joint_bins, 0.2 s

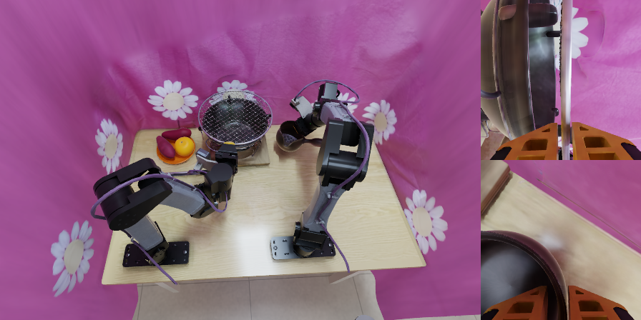R joints -14 104 74 -33 -19 -43, 430 -281 104, 49 21 -84, 53 -84 10, 10. L joints -58 91 24 64 -48 -92, 295 -10 176, 99 -16 -4, 4 -1 100, 5. Camera -199 -13 848, 54 -4 -84, -5 -100 1

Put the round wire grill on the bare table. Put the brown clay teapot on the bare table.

128 127 127 128 128 128 0 128 128 128 128 128 128 0
